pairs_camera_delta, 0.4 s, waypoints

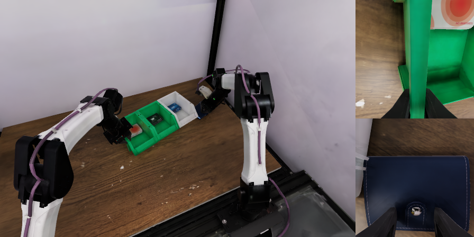R 140 -48 984, -32 43 84, 66 -54 53, 36. L -209 89 799, 22 53 82, 74 -64 22, 11. Camera 707, 0 -70 -72

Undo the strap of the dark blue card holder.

R: position x=+1 y=+5 z=+5 rotation rx=+0.0 ry=+0.2 rz=-0.1 grip=-1 | L: position x=+0 y=+0 z=+0 rotation rx=+0.0 ry=+0.1 rz=-0.1 grip=-11
